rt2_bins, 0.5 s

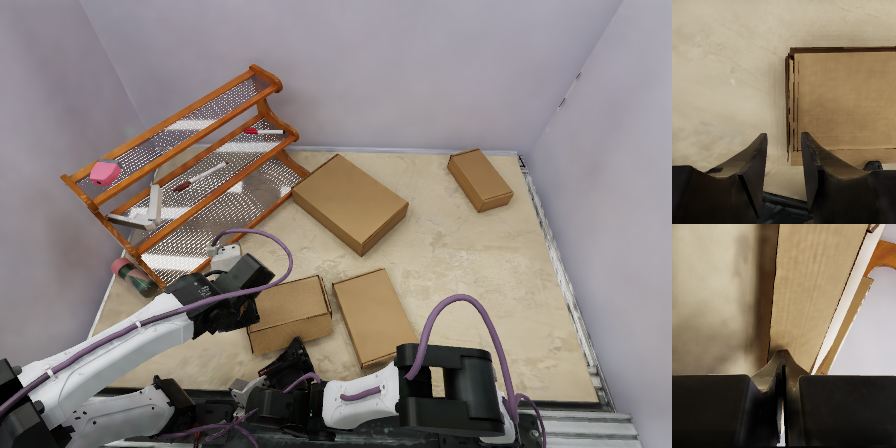R 157 89 32, 77 37 -52, 45 26 85, 0. L 196 202 89, 48 15 -87, 30 -96 0, 27. Camera -89 -3 856, 56 1 -83, 3 -100 0

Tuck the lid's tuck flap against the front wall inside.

0 138 131 121 129 128 131 255 128 128 128 128 128 128 175
